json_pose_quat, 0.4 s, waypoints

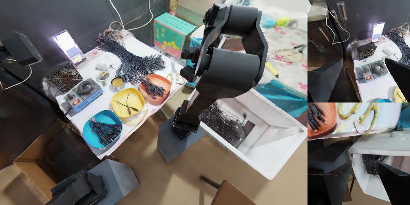R 133 -362 93, -2 1 -100, 12 -99 -2, 48. L 355 180 281, 77 -3 -64, -3 -100 1, 86. Camera -68 -3 509, 42 -28 -87, -55 -83 0
{"right": {"position": [0.133, -0.362, 0.093], "rotation": [0.007, -0.998, -0.060, 0.011], "gripper": 0.048}, "left": {"position": [0.355, 0.180, 0.281], "rotation": [0.013, 0.904, -0.012, 0.427], "gripper": 0.086}}

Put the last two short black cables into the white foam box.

{"right": {"position": [0.199, -0.224, 0.091], "rotation": [0.002, -0.998, -0.068, 0.011]}}
